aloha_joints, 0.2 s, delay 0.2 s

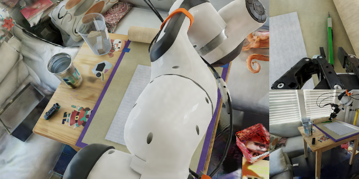R joints -29 26 12 -90 38 116 82, 708 -103 55, 29 57 -77, 88 -47 -1, 30. Camera 151 -179 724, 51 26 -82, 13 -97 -22
[-0.513, 0.456, 0.202, -1.566, 0.668, 2.022, 1.440, 0.34]

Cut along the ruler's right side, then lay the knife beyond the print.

[-0.512, 0.448, 0.201, -1.579, 0.670, 2.051, 1.438, 0.34]
